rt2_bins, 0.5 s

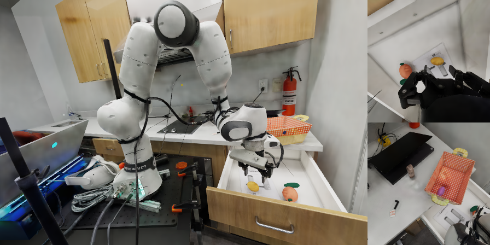R 483 60 110, 5 11 -99, -74 67 4, 73. Camera 268 -541 573, -11 96 -27, 99 8 -13

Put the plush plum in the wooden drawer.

0 132 132 222 135 140 81 92
